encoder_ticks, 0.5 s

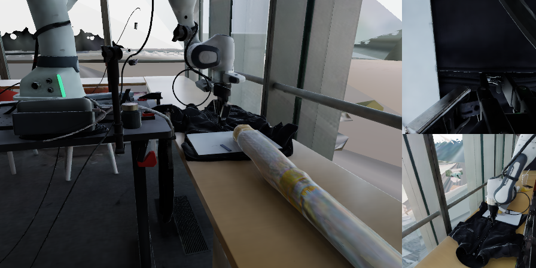R joints -2 49 1 -111 -2 161 -1, 589 -16 41, 0 0 -100, -1 100 0, 22. Camera 243 -1041 357, 23 92 -32, 97 -24 1
2022,2604,2055,786,2029,3885,2038,22

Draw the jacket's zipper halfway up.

2059,2601,2052,783,2031,3885,2070,0
